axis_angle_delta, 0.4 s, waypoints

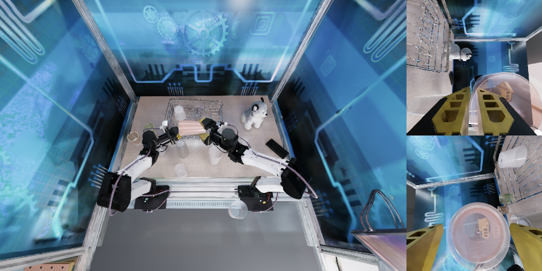R 277 14 276, 65 76 -8, -14 2 -99, 92. L 285 115 238, 52 -86 0, 1 1 100, 8. Camera -170 -1 953, 51 0 -86, 0 -100 0

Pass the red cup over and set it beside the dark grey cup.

right position: 0.0 0.0 0.1; rotation: 0.18 -0.98 -0.01 0.3; gripper: 3.3
left position: 0.0 0.0 0.0; rotation: 0.08 -0.34 0.94 0.3; gripper: 0.0
